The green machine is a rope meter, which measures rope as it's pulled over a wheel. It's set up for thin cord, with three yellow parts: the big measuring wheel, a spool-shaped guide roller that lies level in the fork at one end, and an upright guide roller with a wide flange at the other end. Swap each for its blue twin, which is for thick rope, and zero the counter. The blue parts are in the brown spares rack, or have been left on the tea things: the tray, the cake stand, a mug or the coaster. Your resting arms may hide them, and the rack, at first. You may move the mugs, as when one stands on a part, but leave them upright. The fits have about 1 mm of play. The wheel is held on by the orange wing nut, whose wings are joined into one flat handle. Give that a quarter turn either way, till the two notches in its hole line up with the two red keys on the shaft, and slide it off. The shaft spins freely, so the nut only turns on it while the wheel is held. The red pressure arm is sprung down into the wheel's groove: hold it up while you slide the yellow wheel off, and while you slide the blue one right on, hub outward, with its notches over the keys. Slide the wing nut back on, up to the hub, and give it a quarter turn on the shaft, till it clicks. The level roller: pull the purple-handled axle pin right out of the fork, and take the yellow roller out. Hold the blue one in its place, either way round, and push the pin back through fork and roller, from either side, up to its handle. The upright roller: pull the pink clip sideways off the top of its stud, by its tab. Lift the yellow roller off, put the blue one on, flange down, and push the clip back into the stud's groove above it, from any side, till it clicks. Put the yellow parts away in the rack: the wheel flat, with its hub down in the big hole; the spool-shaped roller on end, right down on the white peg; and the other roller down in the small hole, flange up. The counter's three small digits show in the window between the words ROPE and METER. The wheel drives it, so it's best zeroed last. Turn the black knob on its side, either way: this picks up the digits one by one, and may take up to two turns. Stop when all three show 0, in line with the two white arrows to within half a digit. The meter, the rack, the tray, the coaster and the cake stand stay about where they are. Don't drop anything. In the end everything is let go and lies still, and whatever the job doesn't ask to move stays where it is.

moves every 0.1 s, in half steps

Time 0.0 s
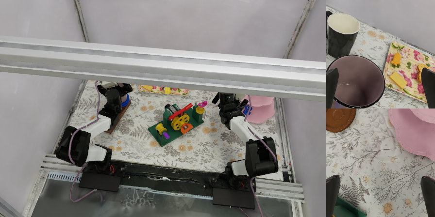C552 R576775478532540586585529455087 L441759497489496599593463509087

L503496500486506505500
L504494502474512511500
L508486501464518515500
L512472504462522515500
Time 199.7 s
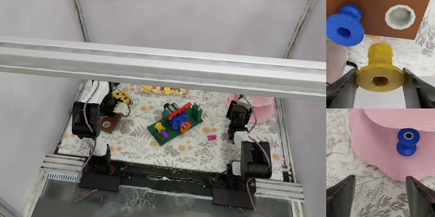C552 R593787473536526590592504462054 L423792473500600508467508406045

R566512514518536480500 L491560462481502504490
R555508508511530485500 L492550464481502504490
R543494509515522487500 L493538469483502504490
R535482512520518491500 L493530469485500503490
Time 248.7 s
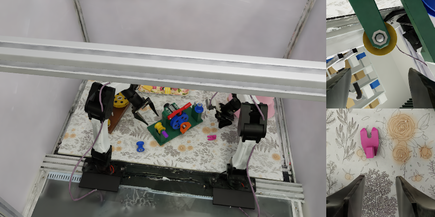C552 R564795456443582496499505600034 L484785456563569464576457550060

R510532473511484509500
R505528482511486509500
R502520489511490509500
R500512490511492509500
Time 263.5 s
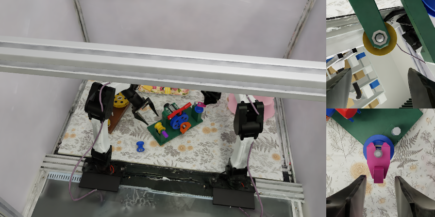C552 R547773476438576518526498596031 L485785456563569464576458550057

R497458433510510500500 L519514496
R488464423512516504500 L520516493
R478472430515520504500 L519518496
R476490438511518505500 L517516496
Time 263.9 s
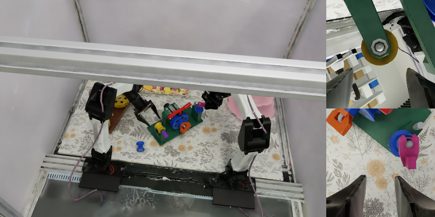C552 R546767465438574526531493595031 L487787455562570463576459551055

R473488441513522505500 L518514495
R471486445517526507500 L519514496504498499500
R473496451515526507500 L518510497
R467494450519530509500 L516510498
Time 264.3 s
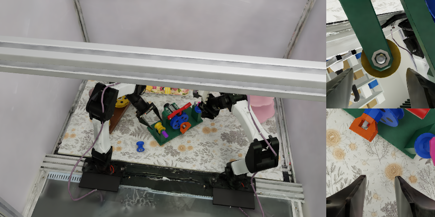C552 R540765451437569536538486592031 L489790453561570463576460551055

R465494456521534509500 L514510500
R465502461519534509500 L512510499
R462504463520538511500 L512506499503500498500
R460506472524542513500 L512504499
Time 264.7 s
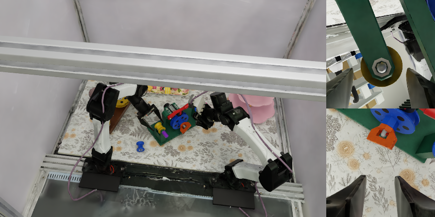C552 R532766440438563547544479587031 L491792452561570462576461551055

R456514472521544512500 L510504500
R453516479525546514500 L509504499
R454512491526554516500 L507506495
R455514495528554519500 L507506495
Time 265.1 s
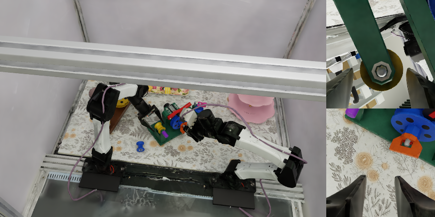C552 R522770429440557556551473582031 L491793451561570462577461551055

R453518499528556519500 L506504498
R452522505529556521500 L506500501
R450522506529554524500 L505496504
R446526511529552524500 L504496502
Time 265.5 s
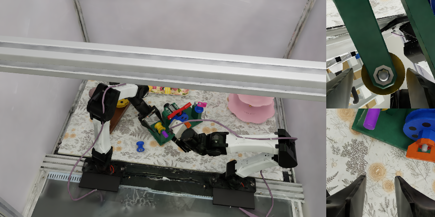C552 R513778424448551569561466572031 L492793451561570462577461551055

R447524515528548526500 L504496502
R451516517527544528500 L503496500
R461508528522534528500 L503496500
R469500536518526529500 L503494500
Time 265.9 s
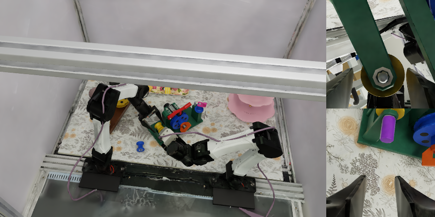C552 R504785424455543578570463561031 L492793451561570463576460551055

R482490537513520525500 L503494500
R492494537511516519500 L500496500
R499500537510514510500
R504510534508512504500
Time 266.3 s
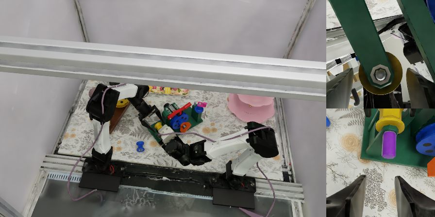C552 R501785428455537581576468557031 L492793451561570464576460551055

R508510526508510501500
R508508521507508500500 L500500500498502501460
R507508520507508500500 L500500500500502500460
R506512523506508498500 L500500500500502500460
